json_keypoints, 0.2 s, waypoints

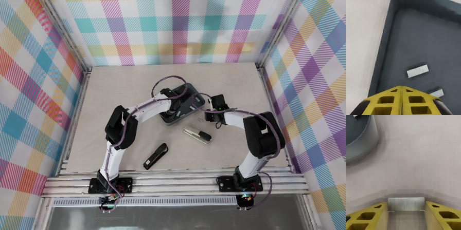R 374 -213 13, 52 7 -85, 13 -99 0, 34. L 364 40 79, 39 21 -90, 69 -71 14, 0. Camera -164 2 951, 50 0 -87, -1 -100 -1
{"right": {"points": [311.4, -220.9, 115.2, 370.9, -186.2, 13.2, 377.8, -239.9, 13.3]}, "left": {"points": [316.8, 15.8, 187.0, 370.5, 33.3, 80.6, 356.7, 47.5, 77.9]}}

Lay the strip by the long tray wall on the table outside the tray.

{"right": {"points": [307.6, -219.3, 114.7, 369.1, -188.6, 13.9, 375.4, -232.0, 14.1]}, "left": {"points": [315.4, 15.8, 187.3, 369.5, 35.2, 81.5, 355.7, 49.4, 78.9]}}
